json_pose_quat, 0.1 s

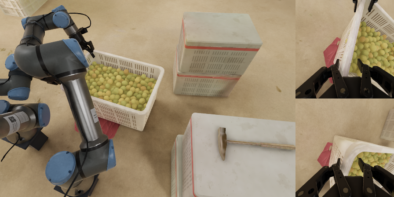R 560 226 276, -1 -47 -88, 49 -77 40, 56. L 340 170 277, 51 -12 -85, 49 -77 41, 56. Camera 42 -585 1073, 48 32 -82, 56 -83 0
{"right": {"position": [0.560, 0.226, 0.276], "rotation": [0.232, 0.939, 0.247, -0.064], "gripper": 0.056}, "left": {"position": [0.340, 0.170, 0.277], "rotation": [0.146, 0.912, 0.308, 0.230], "gripper": 0.056}}

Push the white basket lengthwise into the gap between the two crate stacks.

{"right": {"position": [0.559, 0.226, 0.278], "rotation": [0.232, 0.939, 0.247, -0.065]}, "left": {"position": [0.342, 0.171, 0.281], "rotation": [0.146, 0.912, 0.307, 0.231]}}
